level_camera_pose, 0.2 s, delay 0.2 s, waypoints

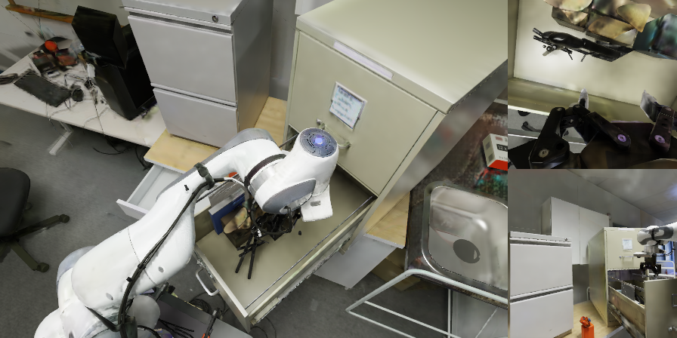R 121 728 366, 4 100 9, 58 -10 81, 76. Camera 1105, 0 81 58, 100 1 0
R530682341504600509558490581076

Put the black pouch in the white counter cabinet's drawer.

R533686343503600508561492579076
